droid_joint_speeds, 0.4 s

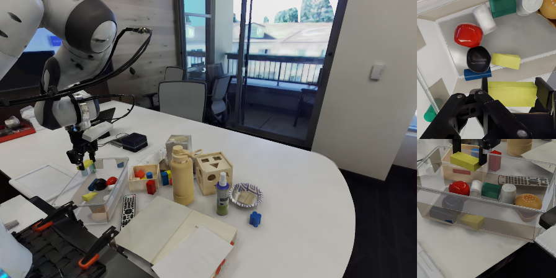R joints -27 46 55 -132 -66 143 -31, 396 285 170, -2 4 -100, -95 -30 1, 61. Camera -10 -539 653, 78 45 -44, 49 -87 -1

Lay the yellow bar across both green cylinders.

[0.81, 0.44, -0.25, 1.01, 0.21, -0.30, 0.73, 0.77]
